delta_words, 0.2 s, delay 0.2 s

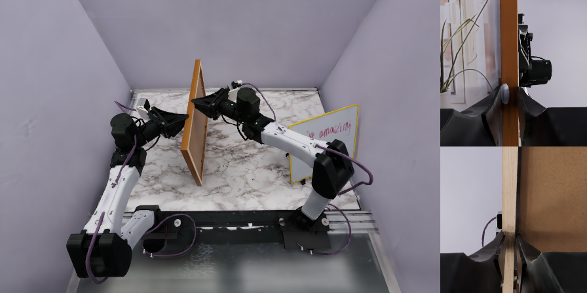R -82 513 475, -84 0 54, 0 100 0, 15. L -122 515 404, 72 2 70, 1 -100 2, 21. Camera 853, 0 87 49, 100 0 0

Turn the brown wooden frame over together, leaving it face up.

R left 2 down 5 away 13 tipright 1 close 15 L left 1 down 2 away 12 cw 1 close 21
